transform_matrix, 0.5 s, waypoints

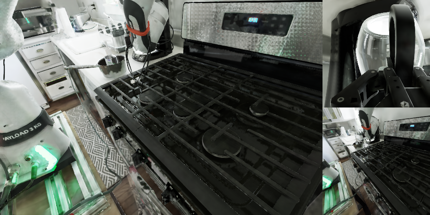R 592 299 159, 47 68 -56, -82 58 2, 21. Camera 114 -512 377, 44 67 -60, 78 -62 -13
matrix: -0.336 -0.817 0.469 0.592 -0.454 0.577 0.679 0.299 -0.825 0.016 -0.565 0.159; gripper: 0.021

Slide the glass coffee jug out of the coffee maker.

matrix: -0.316 -0.825 0.469 0.598 -0.456 0.565 0.688 0.304 -0.832 0.004 -0.555 0.154; gripper: 0.000
